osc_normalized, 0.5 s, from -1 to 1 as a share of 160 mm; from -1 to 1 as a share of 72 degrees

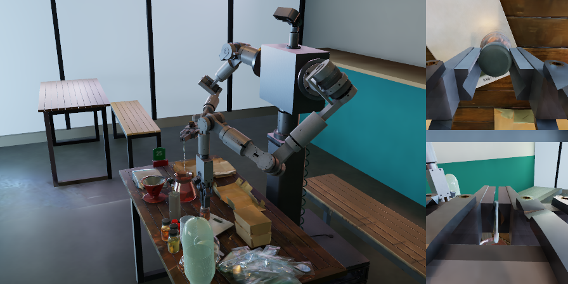R 407 -188 272, 65 76 -2, 75 -65 -13, 3. L 424 171 109, 0 0 -100, 5 -100 0, 28. Camera 941 1675 960, -32 -88 -34, -94 34 0

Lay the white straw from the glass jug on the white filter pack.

[0.269, -0.535, -0.060, 0.287, 0.196, -0.242, 1.00, 0.212, 0.070, 0.277, 0.005, 0.003, -0.081, -0.24]
